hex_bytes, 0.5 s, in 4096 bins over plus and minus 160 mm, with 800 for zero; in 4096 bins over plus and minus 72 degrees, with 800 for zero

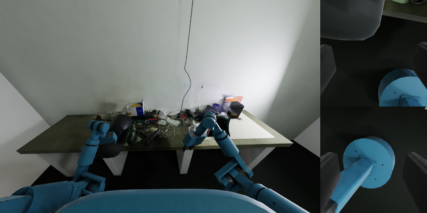R 179 608 390, -32 95 -4, 88 31 35, 53. L -433 654 473, -6 97 25, 98 1 20, 64. Base. Camera 866, -2 53 85, 100 3 0

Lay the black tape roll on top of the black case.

8008008008008008004568008008008008008002039317D37EC
